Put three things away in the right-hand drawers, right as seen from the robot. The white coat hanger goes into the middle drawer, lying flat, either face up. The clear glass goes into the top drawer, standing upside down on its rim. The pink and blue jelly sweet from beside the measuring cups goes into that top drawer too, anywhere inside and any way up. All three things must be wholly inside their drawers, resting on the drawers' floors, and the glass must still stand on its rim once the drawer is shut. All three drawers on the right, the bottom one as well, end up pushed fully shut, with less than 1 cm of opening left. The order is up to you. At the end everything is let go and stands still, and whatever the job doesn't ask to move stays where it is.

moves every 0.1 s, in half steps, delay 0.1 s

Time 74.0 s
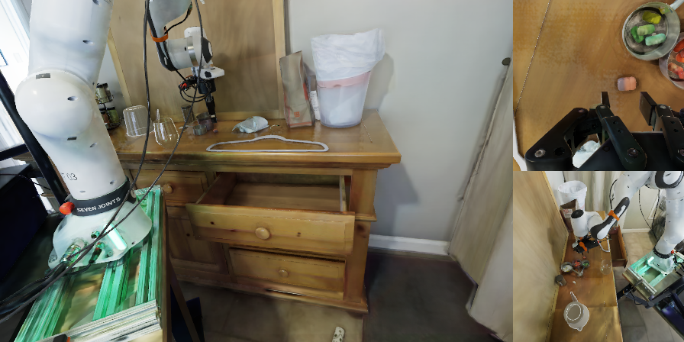C527 R445575515503600498480502598039e439453411

R492554520504488505500
R494550519504494505500
R496544518503496503500
R496540520
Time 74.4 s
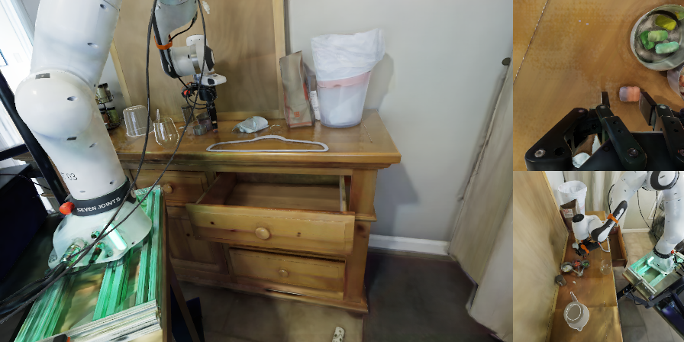C527 R444581515501600498474502596039e442456413

R496532520
R496524520
R497518522
R497516522
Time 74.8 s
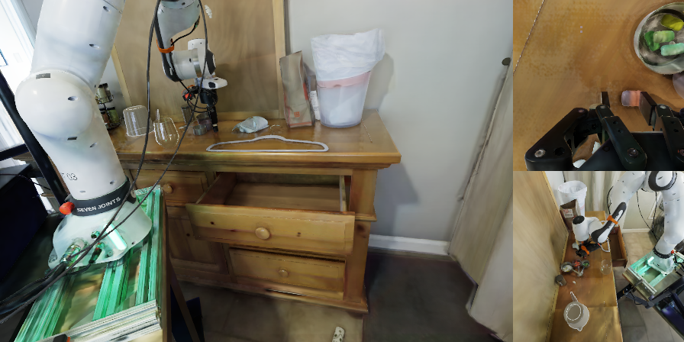C527 R444584515501600498473502596039e443458414

R497516522
R497516522
R498514520
R498514513
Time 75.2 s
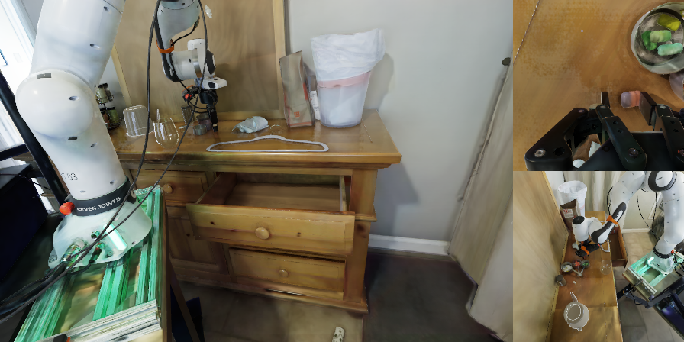C527 R444584516501600499473501596039e443458415

R498512507
R501506504
R501496504
R501494502
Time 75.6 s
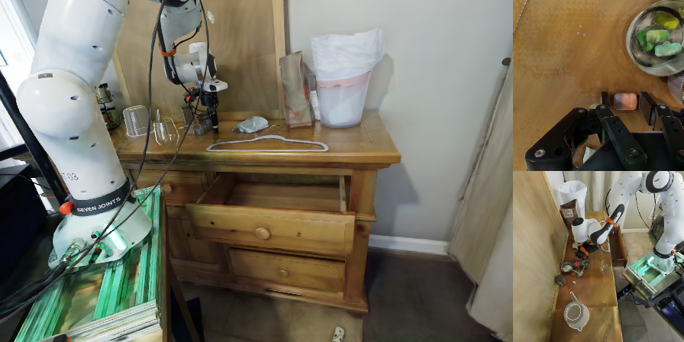C527 R444587518500600500472500596039e444460416

R499494498
R499494498
R499494498
R499494498
R499494496
R499494496
R499494496
R501494496
R501494496
R501496496
R500498494
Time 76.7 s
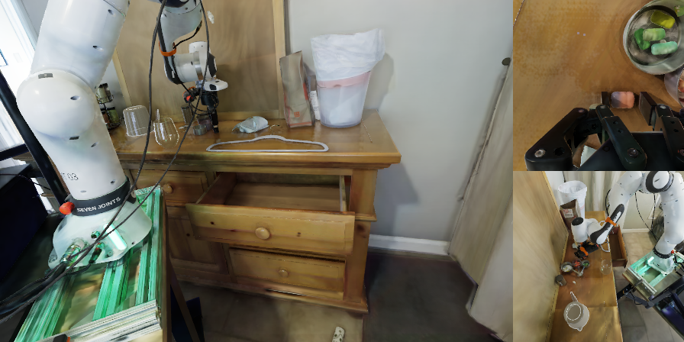C527 R444586518500600500472500596039e444460416

R498500494
R498500494
R498502494
R498500494500500500461
R498500494500500500461
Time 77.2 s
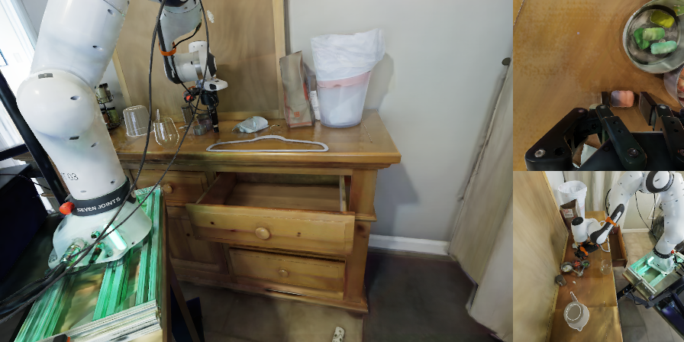C527 R444586518500600500472500596037e444460416

R499500496500500500464
R501500497500502500475
R502500499501502502478
R502500499501500502478
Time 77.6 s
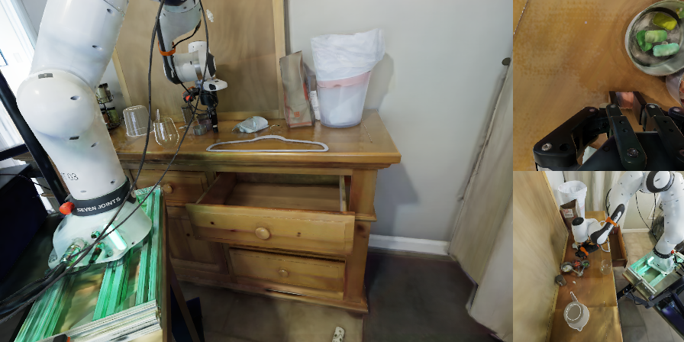C527 R444586518500600500473500596022e444459416

R502500499501500502478
hold
hold
hold
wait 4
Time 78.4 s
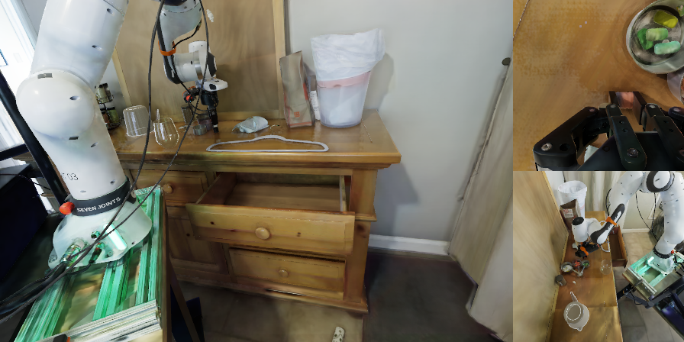C527 R444586517500600500473500596022e444459415

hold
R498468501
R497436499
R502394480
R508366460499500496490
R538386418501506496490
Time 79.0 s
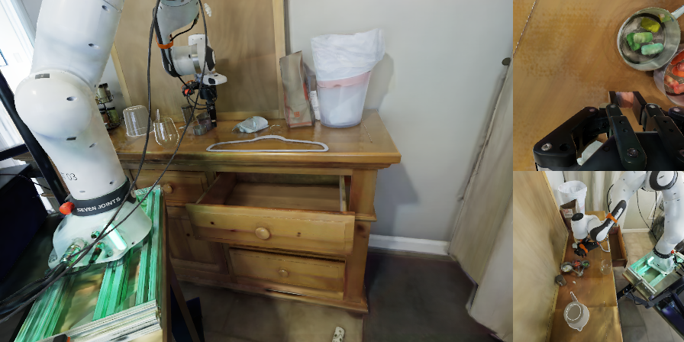C527 R443577518497600502474498596022e442456412

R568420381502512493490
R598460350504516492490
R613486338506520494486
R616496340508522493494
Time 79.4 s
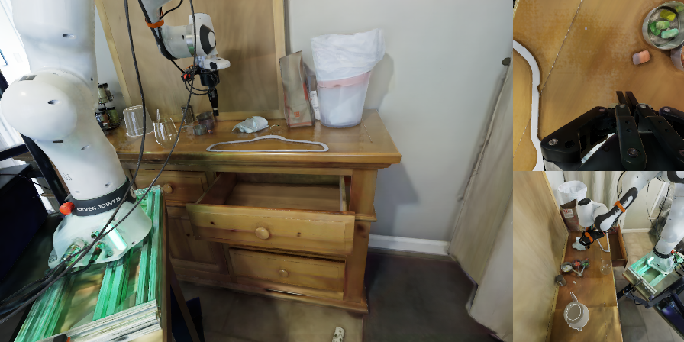C527 R452565504497600503480496598003e434444399

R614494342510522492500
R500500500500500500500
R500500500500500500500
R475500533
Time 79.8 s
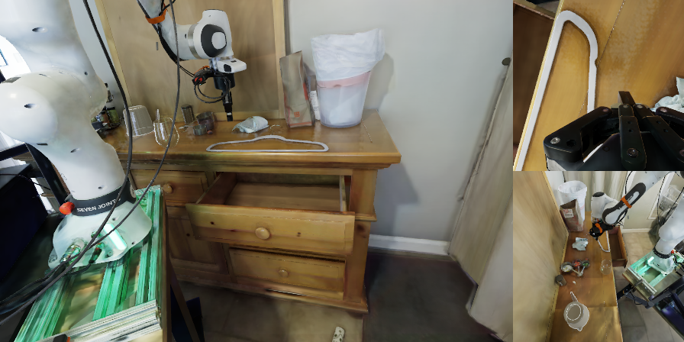C527 R466566486497600506489494599000e425438390

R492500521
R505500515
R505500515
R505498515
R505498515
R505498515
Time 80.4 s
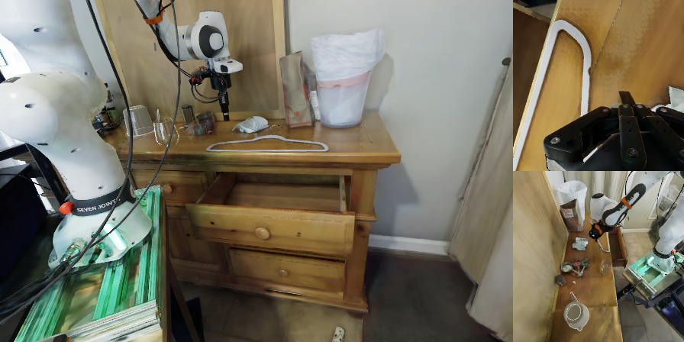C527 R463566487497600506488494599000e426439391

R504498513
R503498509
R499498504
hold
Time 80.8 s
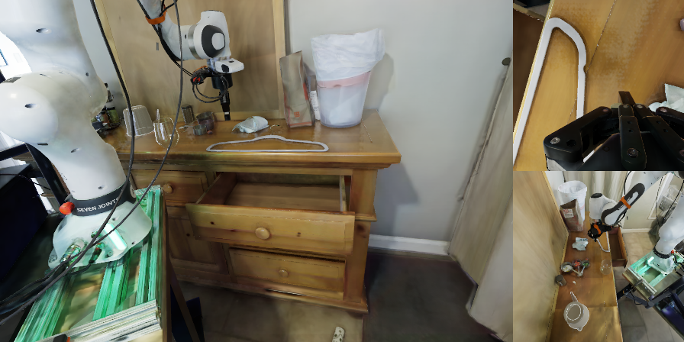C527 R464566489496600506488493599000e427439391

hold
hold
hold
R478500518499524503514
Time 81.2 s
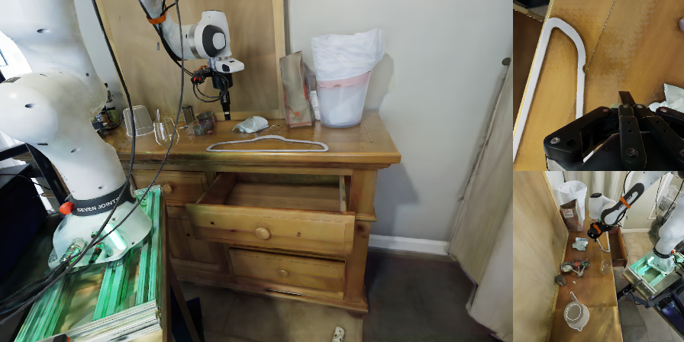C527 R464566489496600506488493599000e428440392

R461502534497548505508
R447504549498568507512
R441506557497576509500
R442508559497580509515
